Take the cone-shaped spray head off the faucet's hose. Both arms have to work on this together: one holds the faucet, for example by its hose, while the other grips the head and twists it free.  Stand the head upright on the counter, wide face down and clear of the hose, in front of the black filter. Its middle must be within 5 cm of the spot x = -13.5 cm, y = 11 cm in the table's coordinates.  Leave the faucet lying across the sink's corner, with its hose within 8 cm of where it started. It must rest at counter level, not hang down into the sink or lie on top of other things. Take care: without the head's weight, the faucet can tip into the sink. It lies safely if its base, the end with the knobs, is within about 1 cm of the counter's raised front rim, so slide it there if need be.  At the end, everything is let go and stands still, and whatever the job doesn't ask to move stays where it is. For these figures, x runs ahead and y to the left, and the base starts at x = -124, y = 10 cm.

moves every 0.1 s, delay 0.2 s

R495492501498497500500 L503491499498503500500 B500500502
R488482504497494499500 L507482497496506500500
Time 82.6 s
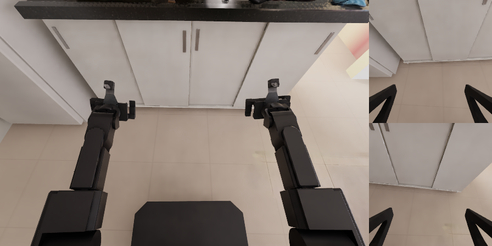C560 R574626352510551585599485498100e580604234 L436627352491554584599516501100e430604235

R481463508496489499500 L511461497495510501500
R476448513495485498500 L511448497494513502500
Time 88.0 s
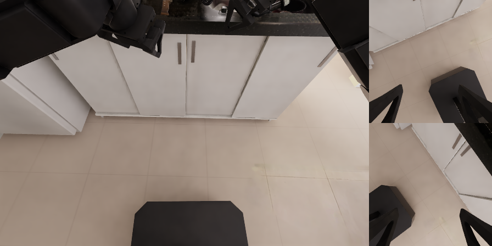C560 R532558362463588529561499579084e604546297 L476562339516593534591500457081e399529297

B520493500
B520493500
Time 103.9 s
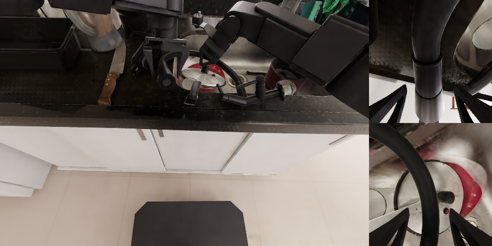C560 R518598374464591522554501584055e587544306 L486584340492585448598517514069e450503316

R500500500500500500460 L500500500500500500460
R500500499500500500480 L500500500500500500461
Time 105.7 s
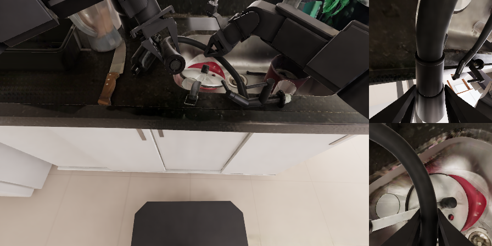C560 R519590374442578524553514583020e595547302 L493568339547582469587462531040e415522308

R497495497 L505494495505498478490
R496494497 L504493495505498479490
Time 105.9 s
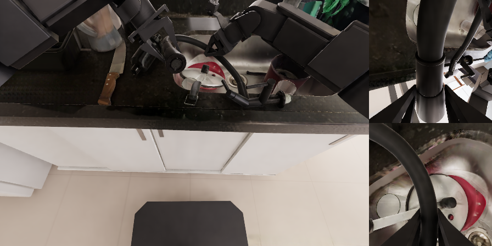C560 R519590374442578524553514583020e595547302 L493568339559576474580449532040e411533304

R496494497 L504493495506498479490e496555475
R496494498 L504494495506498479490e502558473
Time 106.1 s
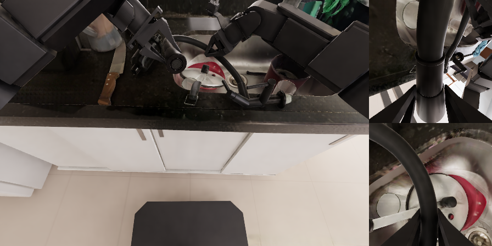C560 R519590374442578524553514583020e595547302 L494568339572566478569435533040e407543299

R499497499 L506495496505496478490
R498497500 L505495498505496479490
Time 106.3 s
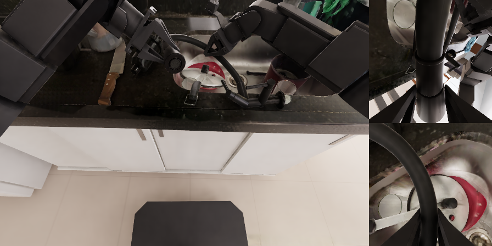C560 R519590373441577524553515584020e595547302 L493567339578559481562428531040e406550295

R498497500 L505494498506497479490
R498497499 L505494498506496480490e517547473
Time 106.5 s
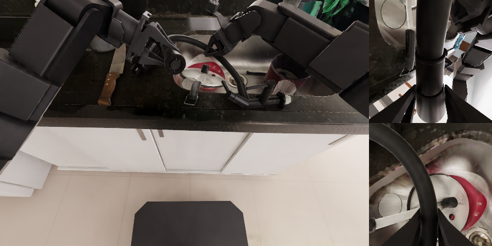C560 R519590373442578523553514584020e595547302 L494567338586548485550419530040e406560290

R499498499 L505494497506496480490e522548472
R499499499 L506492496506496477490
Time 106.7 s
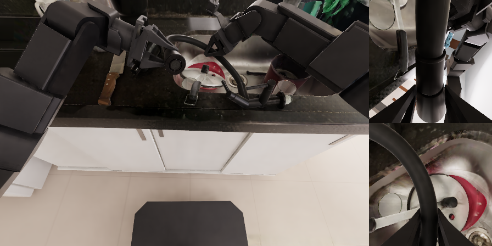C560 R519590373441578524553514584020e596547302 L494566338593535489537411527040e408570284

R498499500 L504493495505496479490
R498499500 L505494494503497486490
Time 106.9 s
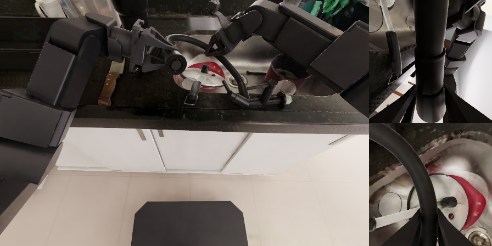C560 R519589373441577524552514584020e596547301 L495566337597521493522406524040e411578278

L505495492501499493490e517519488
L506494490502500496490e514514492
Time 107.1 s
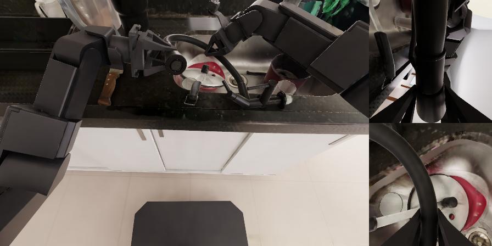C560 R519589373441577523552514584020e596547301 L495565337599513496514404524040e413581275

L507492490502500496490
L506493488502502497490
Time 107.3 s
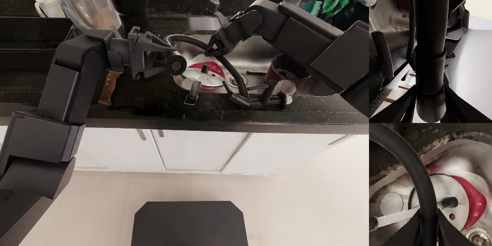C560 R519589373441577523552514584020e596547301 L495565337599511498511403524040e415584273

L507493487502502497490
L506493489501502497490
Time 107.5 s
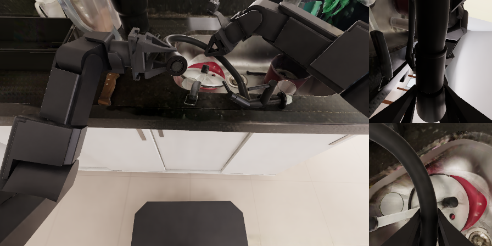C560 R519589373441578523552514584020e596547301 L495565336599511498511403524040e416585272

L505495492
L503498495
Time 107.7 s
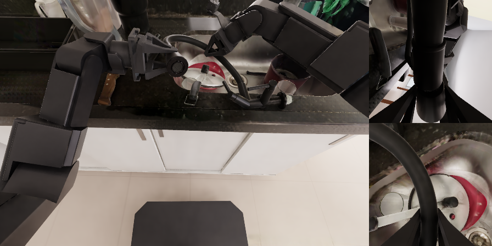C560 R519589372441578523552514584020e596547301 L496564335599510497510403523040e416586272

L502498495
L502498495
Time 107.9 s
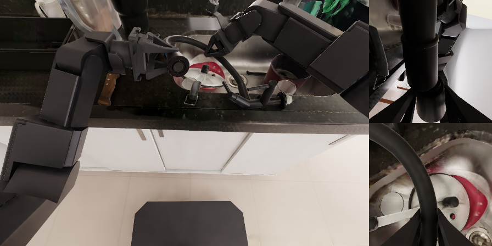C560 R519589372442578523552514584020e596547301 L496564334600509497509403522040e416586272

L502499496
L502500498
hold
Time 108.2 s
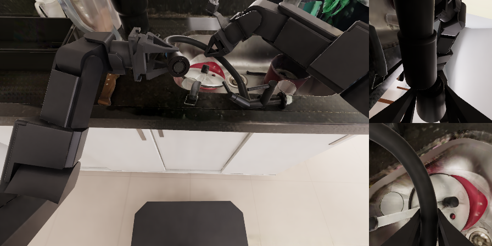C560 R519589372442578523552514584020e596547301 L496563333600508497509403522040e417586271

hold
hold
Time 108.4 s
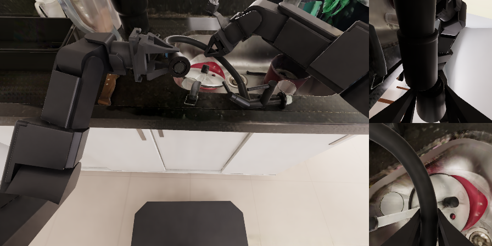C560 R519589372441578523552514584020e596547301 L497563333600508497509403522040e417587271

hold
L498500499503499503490
L496500499506497506490
L492502499510495510490
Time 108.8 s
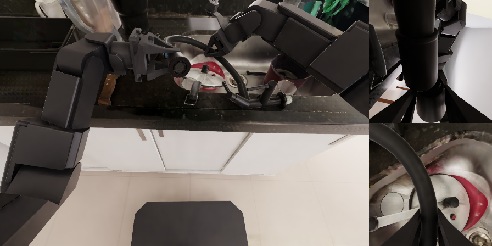C560 R518589372441578523552514584020e596547302 L497563333600508497509403521040e417587271

L489503499513494513490
L486504498514493515490
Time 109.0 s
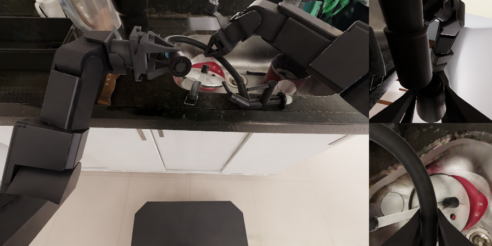C560 R518589372441578523552514584020e596547301 L497562333599513501512402516040e416586271

L487503497514493515490
R500501501 L488502496514494515490
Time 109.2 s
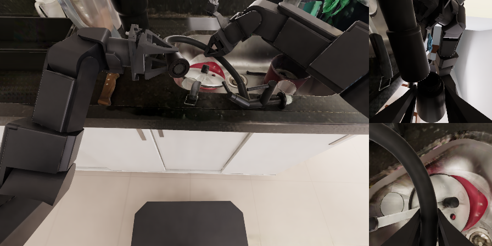C560 R518589372441578523552514584020e596547301 L495563333598519506519402509040e414585270

R500502501500500499490 L488502496514494515490
R499503500500500497490 L488502497514494515490
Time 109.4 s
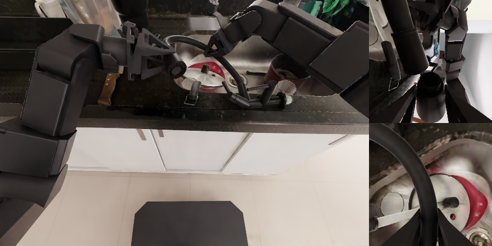C560 R518589372441578523552514584020e596547302 L492563333594530515530405499040e409583269

R499505499499499496490 L489501496514494514490
R500505498499499496490 L489502497514494515490
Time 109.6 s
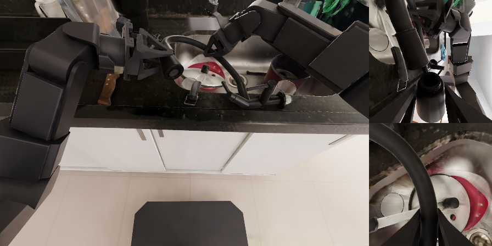C560 R518590373442578523552514584020e595547302 L490564333590536523539408492040e406581269

R500505499499499496490 L488502497514494515490
R501504500500499495490 L488503497513494515490e486490496
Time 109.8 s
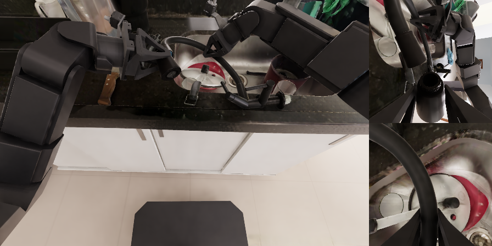C560 R518590372443579522552514584020e595547302 L489564333587540530546412487040e404580268

R501505501500500494490 L488502498514494514490e487490497
R502504501500500495490 L490502497513495513490
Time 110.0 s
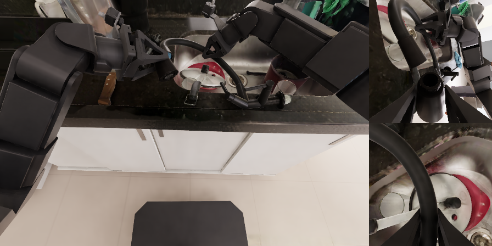C560 R517591372444580521552514585020e594547302 L486564333579547540557421480040e401578268

R501504500500499495490 L487506496513494515490
R501504500500499495490 L487506497513494515490
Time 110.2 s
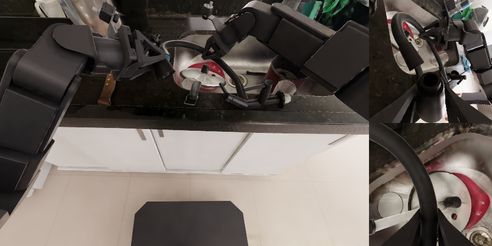C560 R517592372446581521552513584020e593547303 L485564334575547546562425476040e400577267

R501504500500499495490 L489507497513495515490
R502504501500500495490 L489508499513494515490
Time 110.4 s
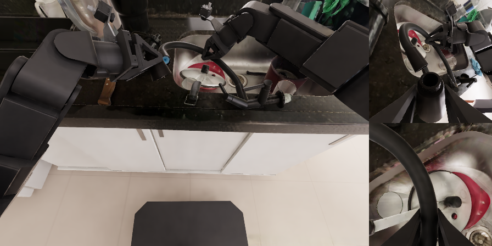C560 R516593372448583520552512585020e592547303 L482565334566549557572437472040e397574267

R502505501500500494490 L488508499512494514490
R502504501499500494490 L489509499512494514490
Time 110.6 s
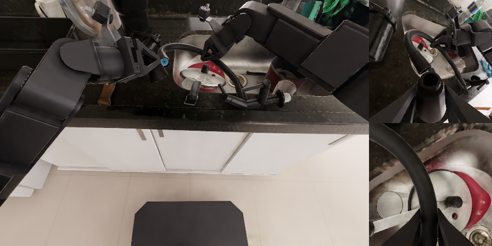C560 R516593371449584520552511585020e592547303 L481566334560550563578444470040e396573267

R501504501499499495490 L487510500513494515490
R501503501500499495490 L489512500512495515490
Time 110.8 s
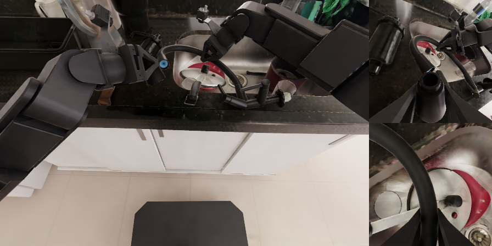C560 R516595371452586520552510585020e591546304 L478568334549548573585457470040e394571267

R502502502501500495490 L487514502512494514490e497499496
R502503501500500495490 L487515502512494514490e499502495
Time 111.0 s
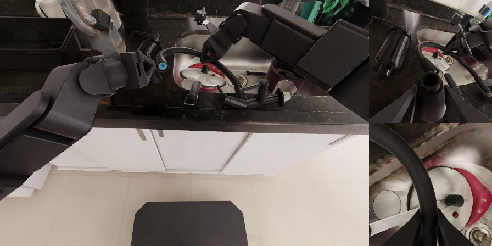C560 R516595371454587519552509585020e590546305 L476569335542545579590468470040e394570267

R501503500500499495490 L487520502510493514490
R501504500500499495490 L487526503510493515490
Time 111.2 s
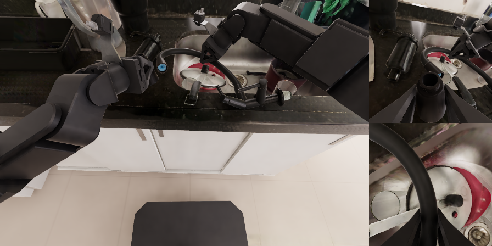C560 R516596371455587519552508585020e589546305 L475569335537540584593477471040e393571267

R501504501500500495490 L486526505510493514490
R503503501499500496490 L489524503504495510490
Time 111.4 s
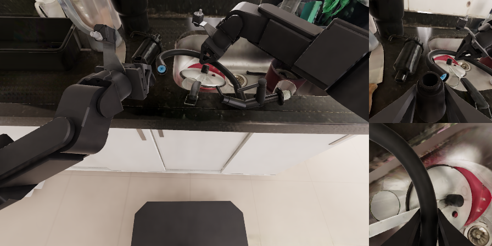C560 R515596371457588519552508585020e589546305 L473571335529534589596487473040e394572266

R502503500500500497490 L492521502500497506490
R503502501 L494514503501498503490
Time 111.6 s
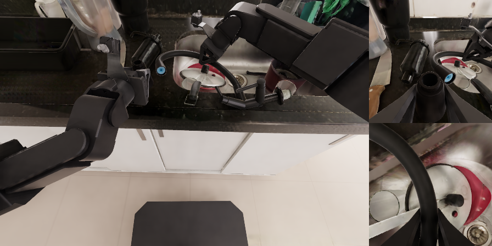C560 R515597371459589518552507585020e588546306 L472576336523531592597497477040e394573265

R502501500500500497490 L494516502
R502502500 L495516501
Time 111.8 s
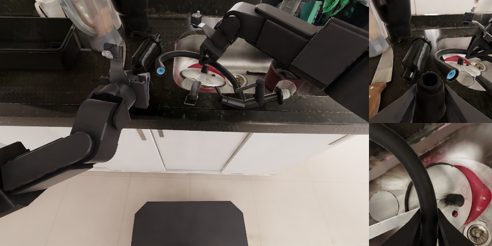C560 R515597371459589518553507585020e588545306 L471577336522530593597498478040e395573265

R501502500 L495513501
R502501500 L495512502
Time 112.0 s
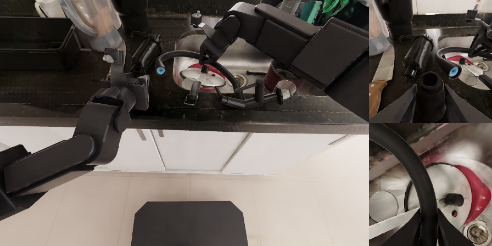C560 R515597371460590518553506585020e588545306 L470579336521529593598498479040e395574264

R502501501 L496512502
R502500500 L495513502
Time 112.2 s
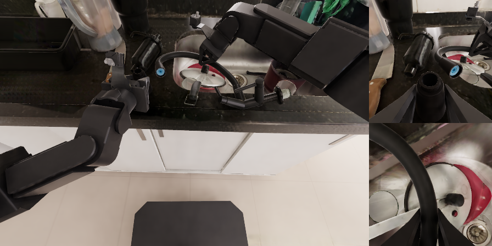C560 R515597371461590518553506585020e587545306 L470581336521529593598498479040e395574263

R502500501 L496509502
L496507501
